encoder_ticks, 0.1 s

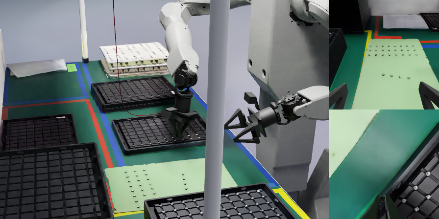R joints -66 -36 102 110 -120 -39 -57, 429 -1 70, 16 11 -98, 62 -79 1, 7. L joints -50 4 9 -140 8 19 5, 334 270 190, 95 -2 -32, -2 -100 0, 89. Camera 916 1650 891, -23 -89 -39, -97 25 0
1302,1636,3210,3300,683,1599,1396,7,1479,2091,2152,460,2135,2264,2100,89

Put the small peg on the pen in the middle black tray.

1287,1588,3209,3311,695,1580,1426,3,1479,2091,2155,459,2136,2264,2100,89
